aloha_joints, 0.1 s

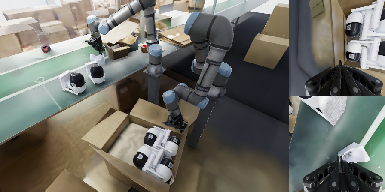R joints -138 -98 -110 -64 85 -66, 212 -749 135, -9 -4 -100, 31 -95 1, 8. L joints -96 -124 -131 -22 113 -17, 401 202 -111, -7 40 -91, 15 -90 -41, 0. Camera 1049 344 756, -61 -43 -66, -57 82 0
[-1.681, -2.165, -2.292, -0.378, 1.974, -0.301, 0.00, -2.414, -1.711, -1.927, -1.110, 1.476, -1.158, 0.09]

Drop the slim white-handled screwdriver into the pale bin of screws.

[-1.681, -2.165, -2.292, -0.378, 1.974, -0.301, 0.00, -2.458, -1.909, -1.659, -1.320, 1.478, -0.752, 0.00]
